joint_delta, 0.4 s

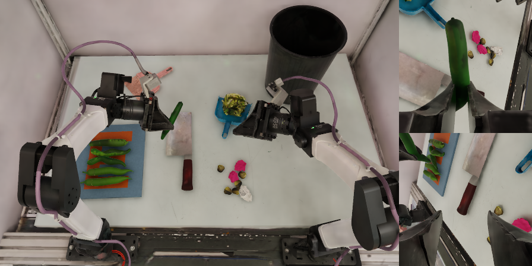R joints 14 81 47 -2 -43 32, 305 -95 172, 41 80 -43, 31 -57 -76, 54. L joints -8 93 64 -25 60 18, 326 119 174, 18 -91 -39, -79 -36 49, 11. Camera -174 6 968, 51 3 -86, 2 -100 -2

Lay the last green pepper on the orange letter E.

R553494540349654477501 L568596660118437850489
